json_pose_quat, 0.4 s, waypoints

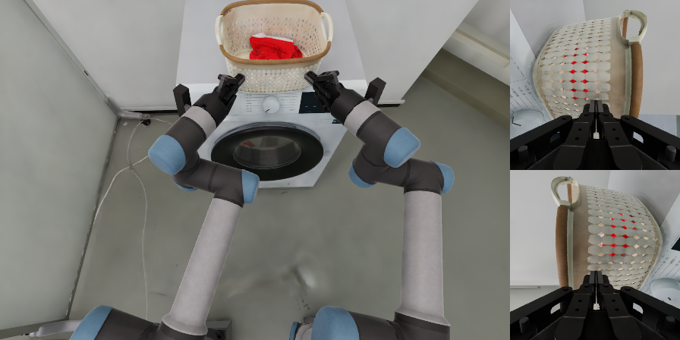R 709 -107 958, 83 54 -12, -7 -12 -99, 1. L 713 84 953, 84 -53 -13, 8 -10 99, 1. Camera 224 58 1468, 41 -1 -91, -4 -100 0
{"right": {"position": [0.709, -0.107, 0.958], "rotation": [0.572, -0.669, 0.337, -0.335], "gripper": 0.001}, "left": {"position": [0.713, 0.084, 0.953], "rotation": [0.573, 0.665, 0.348, 0.331], "gripper": 0.001}}

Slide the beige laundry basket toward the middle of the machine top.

{"right": {"position": [0.737, -0.108, 0.957], "rotation": [0.572, -0.668, 0.339, -0.334], "gripper": 0.000}, "left": {"position": [0.738, 0.083, 0.956], "rotation": [0.573, 0.663, 0.348, 0.332], "gripper": 0.000}}
